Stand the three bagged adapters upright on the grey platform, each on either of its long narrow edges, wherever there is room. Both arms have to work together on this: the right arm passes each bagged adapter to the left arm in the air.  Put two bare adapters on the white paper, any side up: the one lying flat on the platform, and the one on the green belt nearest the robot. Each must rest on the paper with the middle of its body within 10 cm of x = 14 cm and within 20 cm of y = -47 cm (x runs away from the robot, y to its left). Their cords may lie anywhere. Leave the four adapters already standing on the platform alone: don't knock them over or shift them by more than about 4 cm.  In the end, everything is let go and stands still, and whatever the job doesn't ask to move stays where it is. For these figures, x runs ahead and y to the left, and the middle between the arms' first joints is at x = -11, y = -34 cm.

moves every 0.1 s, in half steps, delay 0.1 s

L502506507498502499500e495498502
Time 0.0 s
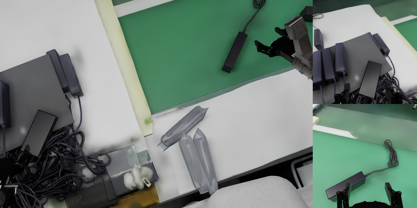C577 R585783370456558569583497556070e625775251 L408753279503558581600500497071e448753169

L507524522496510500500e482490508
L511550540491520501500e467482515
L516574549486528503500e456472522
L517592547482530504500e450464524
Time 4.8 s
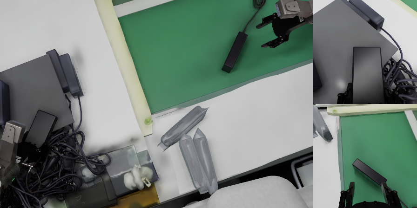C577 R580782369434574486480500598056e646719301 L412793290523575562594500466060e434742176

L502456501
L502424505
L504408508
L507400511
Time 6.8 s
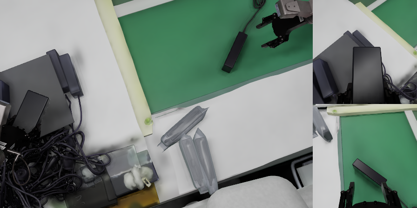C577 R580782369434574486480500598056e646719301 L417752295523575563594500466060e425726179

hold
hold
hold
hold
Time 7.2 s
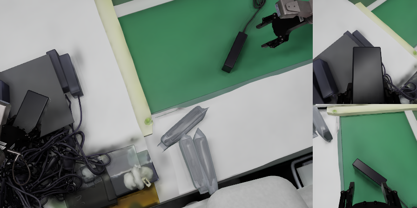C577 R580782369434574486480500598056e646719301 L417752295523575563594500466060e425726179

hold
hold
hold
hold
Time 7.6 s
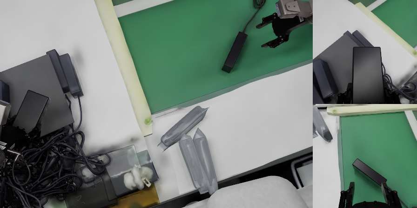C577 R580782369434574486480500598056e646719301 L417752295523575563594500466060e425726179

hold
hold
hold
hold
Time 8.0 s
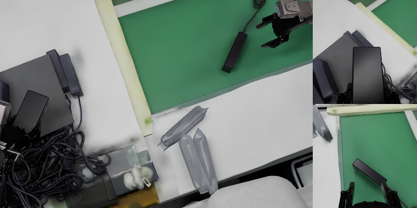C577 R580782369434574486480500598056e646719301 L417752295523575563594500466060e425726179

hold
hold
hold
hold
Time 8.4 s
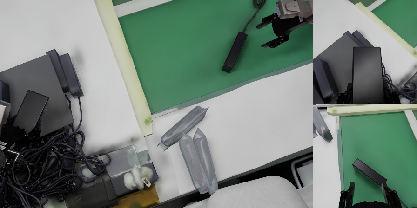C577 R580782369434574486480500598056e646719301 L417752295523575563594500466060e425726179

hold
L502502501e502504501
L502504505503500497490e502510501
L507510511505498491490e506520502
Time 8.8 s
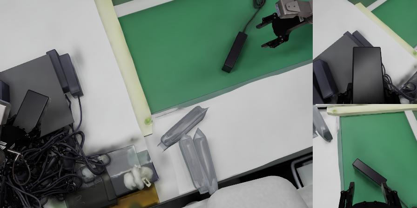C577 R580782369434574486480500598056e646719301 L418752296524573563594499466060e426728180

L511514517507496488490e507528505
L518516526510494485490e510536508
L526516533512494479490e510544514
L540516543513496477490e511552523
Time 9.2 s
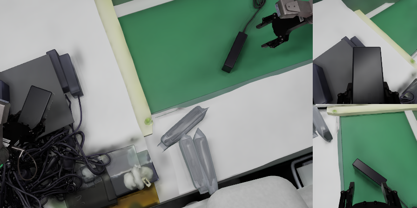C577 R580782369434574486480500598056e646719301 L421754300529567569594492468060e427734182

L550514555514498473490e512556532
L567510566515502471490e514558544
L583504576516504470490e514560554
L604492586516508470490e515558568
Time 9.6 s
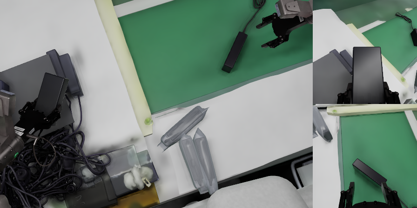C577 R580782369434574486480500598056e646719301 L436756315542551575591475466060e430746191

L626482592514512469490e517554581
L648470596513518471490e518548594
L668456593512522473490e520540606
L688444585511528476490e523528615
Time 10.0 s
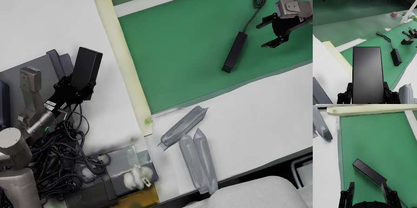C577 R580782369434574486480500598056e646719301 L466750333560535572579461454060e434753209

L704434572511532483490e525514622
L718426556509536488490e525498627
L728424534508538495490e528482630
L732430512507540503490e533468628
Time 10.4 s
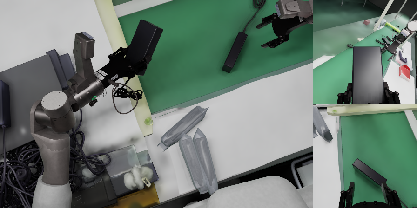C577 R580782369434574486480500598056e646719301 L502739342575527560565458437060e438754230

L731442488507540509490e537454625
L722456466504540517490e539442619
L705474449506538524490e542430610
L686492437508536531490e544422600
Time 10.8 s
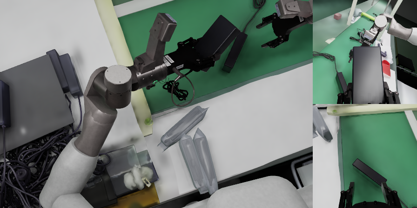C577 R580782369434574486480500598056e646719301 L545730337585534539550465421060e445744252

L662514432506532534490e546416588
L635532431508528537490e547416575
L607546436509524540490e545418562
L582554441509520538490e545420551
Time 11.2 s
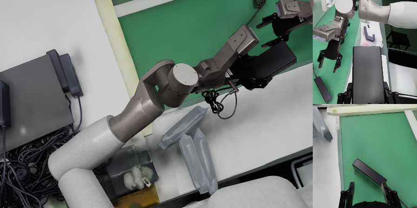C577 R580782369434574486480500598056e646719301 L574737322580556524539482410060e455727268

L561558452510514536490e543426540
L541556464511512534490e539434532
L528550472510510531490e536442524
L513542481510506525490e530454518
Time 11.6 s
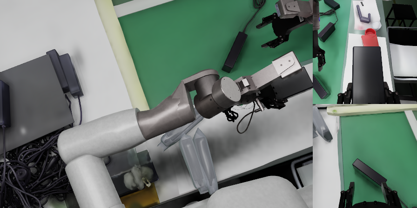C577 R580782369434574486480500598056e646719301 L582746315569569521535494407060e461716274

L506532489508504518490e522468510
L505520493505502510490e515480506
L505508498e509490504
L504502501
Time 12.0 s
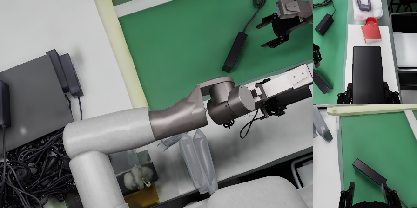C577 R580782369434574486480500598056e646719301 L582751313563574522534500406060e464711276

hold
hold
hold
hold
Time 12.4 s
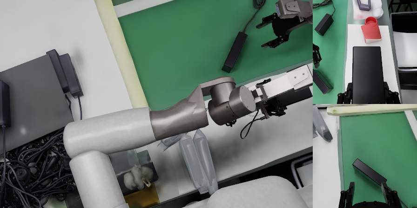C577 R580782369434574486480500598056e646719301 L582751313563574522534500406060e464711276

hold
hold
L502518507e502508501
L501568520498494499490e504532500
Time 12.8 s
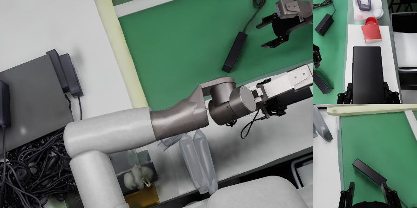C577 R580782369434574486480500598056e646719301 L583751314563574524534501406060e465713276

L502636522496490500490e508566496
L503696510495492502490e512594490
L508728479493496502490e517608483
L511732442493502502490e520608475
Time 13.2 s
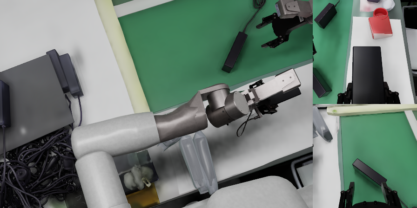C577 R580782369434574486480500598056e646719301 L584784319562573528540501408060e467726274

L513710413495508502490e520600469
L516666406496512500490e518580470
L513604426496510500490e512552479
L506546462e506522489
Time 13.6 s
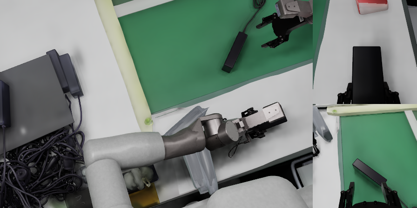C577 R580782369434574486480500598056e646719301 L586816304563574523534501406060e470741270

L504510489
hold
hold
hold
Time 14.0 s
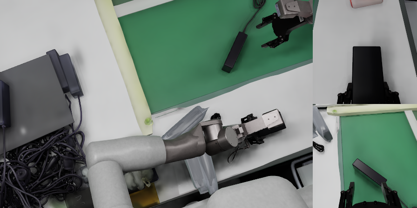C577 R580782369434574486480500598056e646719301 L586818303563574523534500406060e470743269

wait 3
L501504498
L501508498
L500508500
L498508499
L500508500e498518489
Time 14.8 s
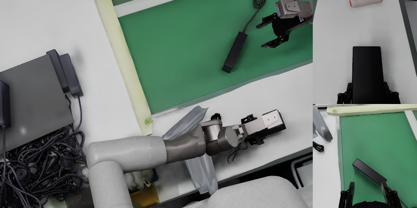C577 R580782369434574486480500598056e646719301 L587819303563574523533500406060e470744268

L498508499e499520487
L498508499
L495508502
L497508503
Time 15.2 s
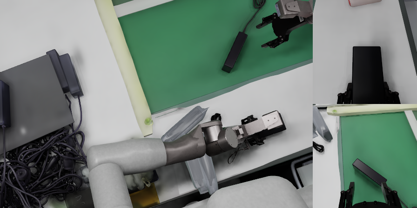C577 R580782369434574486480500598056e646719301 L587820303563574522533500406060e471746267

L497508501
L498508499e500514489
L499508497e498518489
L498508499
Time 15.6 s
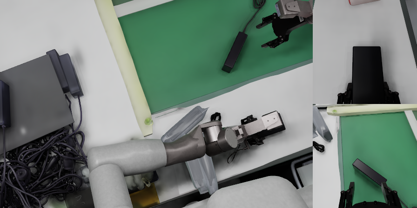C577 R580782369434574486480500598056e646719301 L587821303563574523533500406060e471747266

L496510500
L500500500
hold
hold
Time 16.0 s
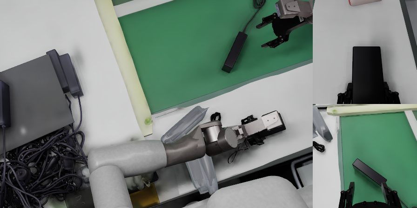C577 R580782369434574486480500598056e646719301 L587821303563574523533500406060e471748266

hold
hold
L498502499500500500514
L500502500501500498511
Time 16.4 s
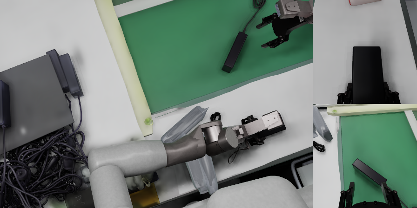C577 R580782369434574486480500598056e646719301 L587821303563574523534500406060e471748266

L500502500501500498510
L496504499
L496504499
hold
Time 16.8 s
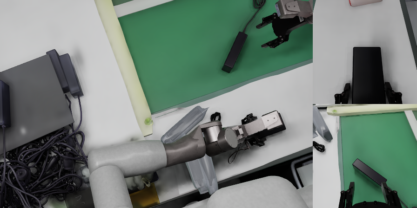C577 R580782369434574486480500598056e646719301 L587821303563574523534500406070e471748266

hold
L500480500
L498460499
L496432505
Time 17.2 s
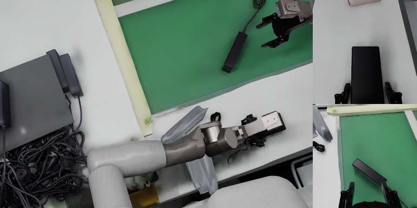C577 R580782369434574486480500598056e646719301 L587818302564574522533500406070e469747266

L491418507
L488410510
L484410509
L478412509
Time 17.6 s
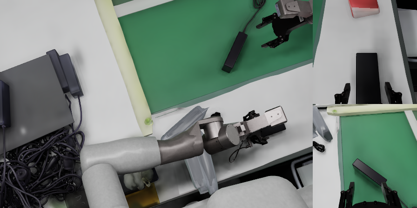C577 R580782369434574486480500598056e646719301 L585802302564574522533499406070e465742267

L475412510
L483444511
L495476509
hold
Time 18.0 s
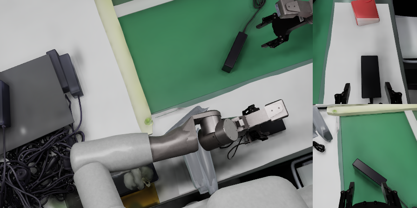C577 R580782369434574486480500598056e646719301 L582791304564573523533500406070e461738268

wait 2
L492500505e494498498
L471504515500496500500e479494492
L443508528498492499500e458490482
L413510538498486499500e437484470
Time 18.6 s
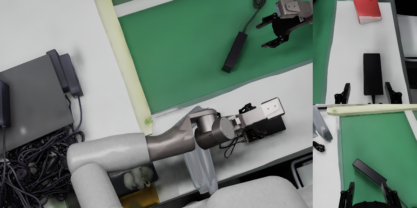C577 R580782369434574486480500598056e646719301 L576792306563574523536499407070e456737266

L387508545498482499500e420480457
L365504546497480497500e408474442
L348498548500478496500e403466428
L335490543501476496500e403460412
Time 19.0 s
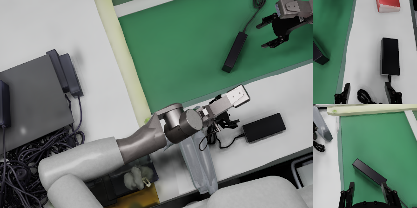C577 R580782369434574486480500598056e646719301 L551792315562573531548496412070e441732255

L328482532504476495500e407458399
L326474520504476495500e417454386
L328468508504476495500e430454378
L336460499508476495500e444454375
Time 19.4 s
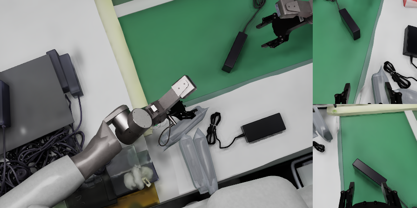C577 R580782369434574486480500598056e646719301 L517788319559569542561496421070e424723234

L348456490510476495500e458456371
L365456479508480496500e475460379
L384456474508482496500e486466388
L403460474510484497500e497472401
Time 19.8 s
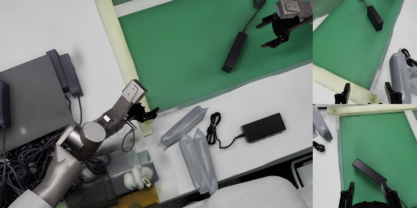C577 R580782369434574486480500598056e646719301 L490779316554565554572498431070e418716211

L424466476509488499500e503478418
L446474480504492500500e505484440
L469484486e504490465
L489492496e501496485
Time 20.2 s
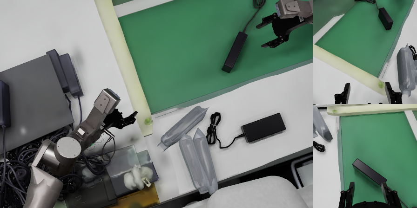C577 R580782369434574486480500598056e646719301 L478774312551562560576500435070e418712198

hold
hold
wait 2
R484502496501498498500e496500505
R448510480500492496500e488498510
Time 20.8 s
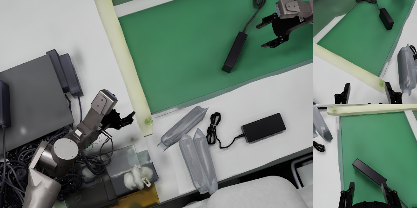C577 R580782369435574487480500598056e645719302 L478774312551562560576500435070e418712197

R399520456500482494500e477498521
R358530423501472492500e466496528
R339536393504466491500e458492531
R340542363504462489500e453488534
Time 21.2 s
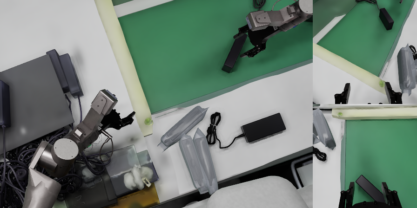C577 R556787356441578479466500594056e640718306 L478773312551562560576500435070e418712197

R357544340505460487500e451486535
R384544331507460488500e450484530
R415540334507462488500e453482527
R446536352507468488500e459482523
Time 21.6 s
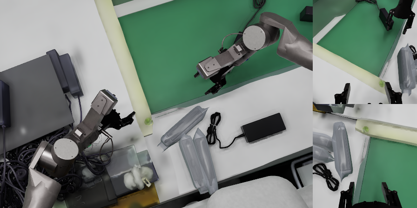C577 R532796325455584469444500583056e632715311 L478773312551562560576500435070e418712197

R471526383507474492500e468484516
R487516427504482495500e481490510
R497506469501492496500e490496505
R498502493
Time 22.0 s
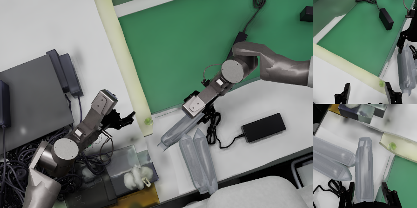C577 R528800309463587467434500575056e627713314 L478773312551562560576500435070e418712197

hold
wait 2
R499516497
R501530496500498500500
R502524494
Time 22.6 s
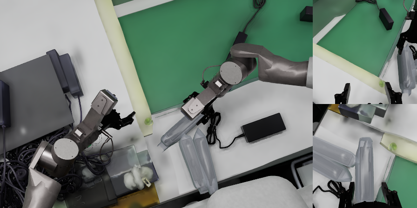C577 R528802309463587467434500575056e626714314 L478773312551562560576500435070e418712197

R501522496
R500524500
R503526499
R501516498
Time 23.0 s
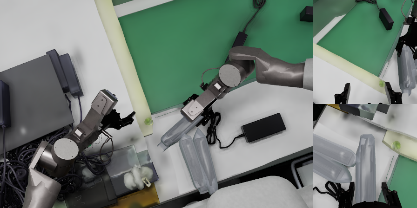C577 R529807309463587467433500575056e625716314 L478773312551562560576500435070e418712197

R499512497
R498514499
R501516498
R501516498
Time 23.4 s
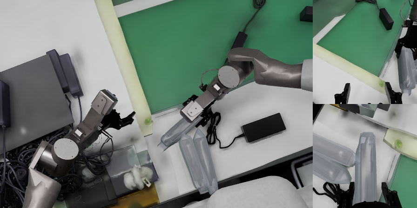C577 R528809309463587467433500575056e625717315 L478773312551562560576500435070e418712197

R501516498
R501512498
R501508498
hold
